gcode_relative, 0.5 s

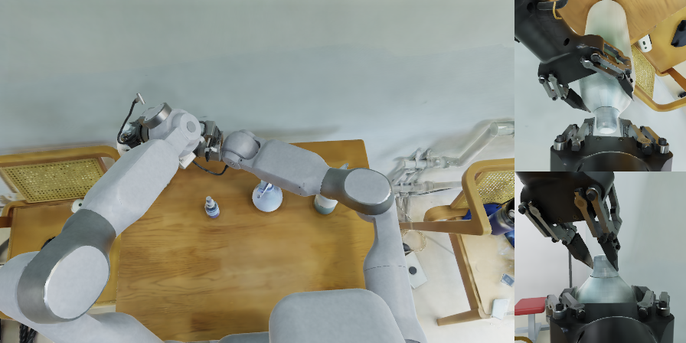R 595 356 263, 18 98 3, 98 -18 0, 79. L 591 346 300, 46 53 -71, -76 65 -1, 34. Camera 51 58 1198, 41 -3 -91, -7 -100 0

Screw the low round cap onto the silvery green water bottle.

T1 G91 G1 X0.3 Y-0.5 Z0.7 A0.1 B0.1 C-0.1 S39.0
T2 G91 G1 X-0.5 Y0.3 Z-5.3 A0.3 B0.0 C-11.3 S0.0
